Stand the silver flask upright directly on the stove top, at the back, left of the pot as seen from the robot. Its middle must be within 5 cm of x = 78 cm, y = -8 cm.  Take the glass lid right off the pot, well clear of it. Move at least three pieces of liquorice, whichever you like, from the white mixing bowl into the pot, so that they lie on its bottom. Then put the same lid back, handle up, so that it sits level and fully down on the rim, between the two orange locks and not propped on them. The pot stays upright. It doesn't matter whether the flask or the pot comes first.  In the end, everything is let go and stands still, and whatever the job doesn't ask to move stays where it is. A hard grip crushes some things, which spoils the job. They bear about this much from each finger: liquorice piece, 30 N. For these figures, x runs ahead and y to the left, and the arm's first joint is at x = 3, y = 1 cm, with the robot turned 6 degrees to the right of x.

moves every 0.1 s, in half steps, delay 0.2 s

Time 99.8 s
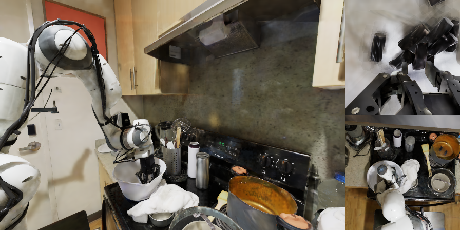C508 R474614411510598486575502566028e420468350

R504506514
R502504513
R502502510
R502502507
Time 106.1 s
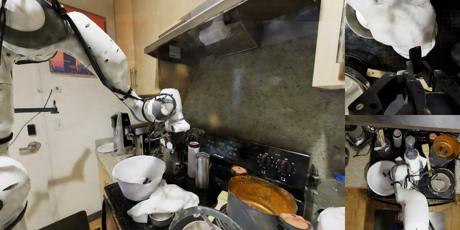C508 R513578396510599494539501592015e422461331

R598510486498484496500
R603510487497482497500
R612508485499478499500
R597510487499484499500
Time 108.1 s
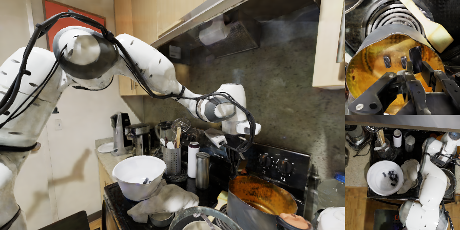C508 R568575377510600500492500600015e450478341

R594574482499486504500
R588588485499492504500
R573604490500496506500
R558612495
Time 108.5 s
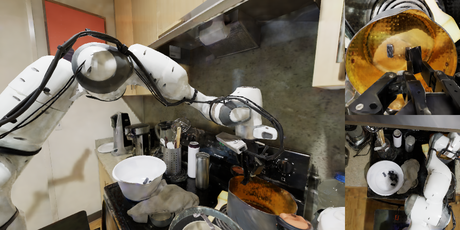C508 R577578374508600501481500598015e458485341

R547616499500500506500
R537590501
R533586502
R530580502
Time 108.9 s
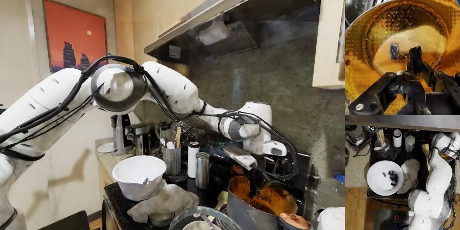C508 R584593372505600500479501598015e466496342

R528578501503502500500
R527574500
R527568500
R527552500
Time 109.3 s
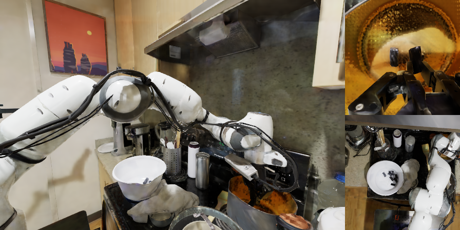C508 R584602373503600500478501598015e469502343

R527546500501502499500
R525542498
R524542500
R521544497
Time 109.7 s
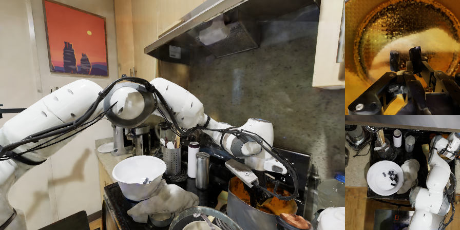C508 R585607373503600500478501598015e471505343

R521544497
R521544497
R523540499
R523534499
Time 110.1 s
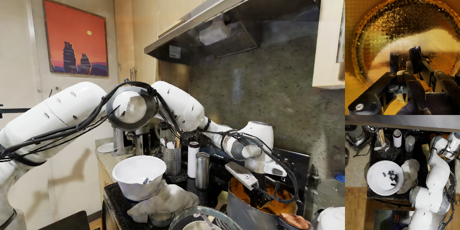C508 R585610373502600499478501598015e472508343

R523528499
R523524499
R523522499
R518522498
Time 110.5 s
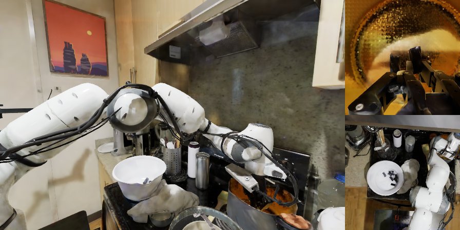C508 R585612373502600499478502598015e472509344

R514516496
R508510499
hold
R500496503
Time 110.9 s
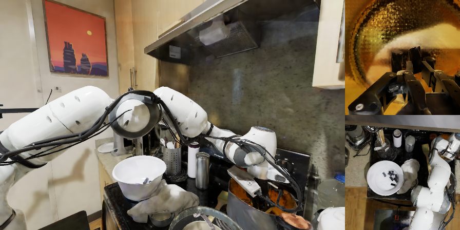C508 R588615372503600501479500598015e474512342

R497494500
R496496499
R496498496
R494498495
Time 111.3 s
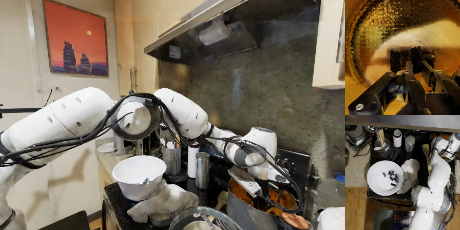C508 R588615373504600501479499598015e474513342

R493498496
R494498498
R493498499
R493498499
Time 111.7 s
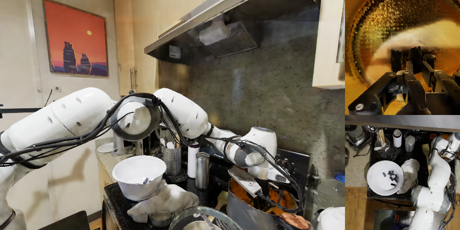C508 R589615373504600501479500598015e474513342

R493498499500502503519
R493498499500500503519
R493498499500500503517
R493498499500500503508
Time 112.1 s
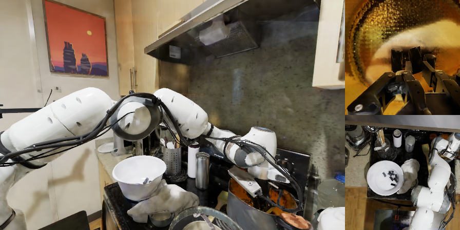C508 R589615373504600501479500598022e474513342

R496498499
R496498499
hold
hold
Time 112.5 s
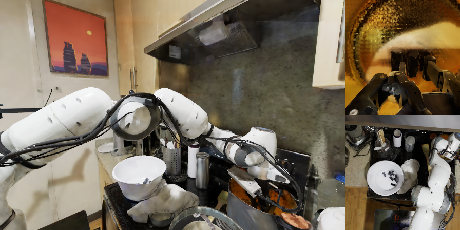C508 R588615373503600500480500598034e474513342

hold
hold
hold
R500476500
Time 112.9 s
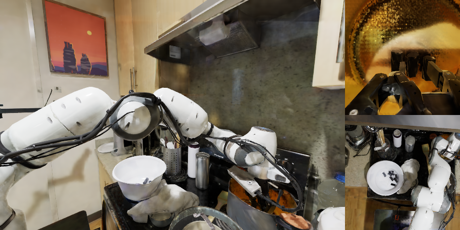C508 R588615373503600500479500598034e474512342

R500452500
R500410500
R500378497
R498356496
R498346493
R483356483497502497500
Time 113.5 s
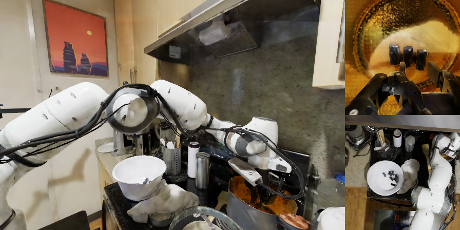C508 R588606373502600502479499598034e473508341

R469368472497504497500
R458410466494520498500
R450444463493534496500
R441472461493544496500
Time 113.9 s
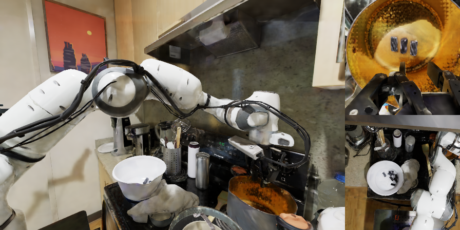C508 R586580371503600502481498598034e467496339

R435488461493548493500
R431494457495550490500
R423494451495550490500
R419492447497552489500
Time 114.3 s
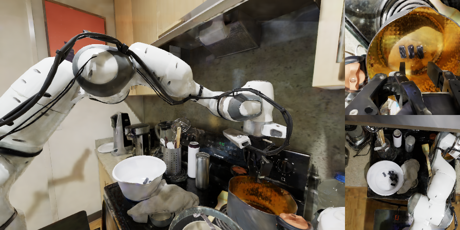C508 R578574366503600498502502600034e459486338

R415490446497552489500
R415490446497552489500
R415490448497550489500
R416490450498550487500
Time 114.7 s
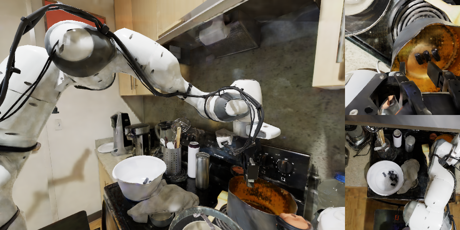C508 R567573358505600494529504596034e449476336

R419488452498550487500
R419488452498550487500
R421486454499550486500
R422486455499550486500
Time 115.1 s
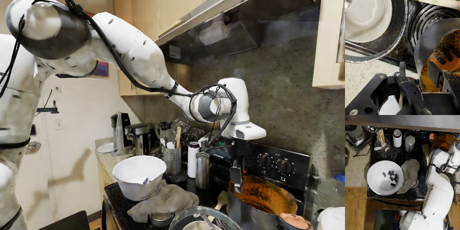C508 R555573350505599489553506585034e439468332

R424486456499550486500
R428484457499550486500
R434484463499546486500
R452486473501534487500
